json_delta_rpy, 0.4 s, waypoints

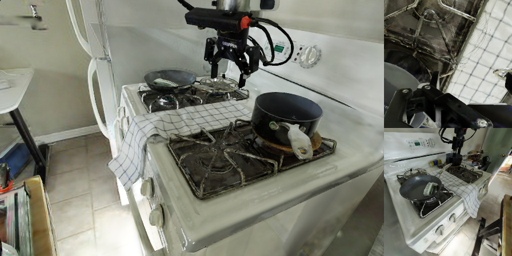R 617 -9 164, 4 1 -100, -16 99 1, 87. Camera 224 -375 348, 52 67 -53, 81 -59 4

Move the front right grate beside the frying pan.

{"arm": {"position": {"x": -47.4, "y": -45.4, "z": -15.4}, "rotation": {"roll": -0.7, "pitch": 1.9, "yaw": -0.9}, "grip": 1.00}}
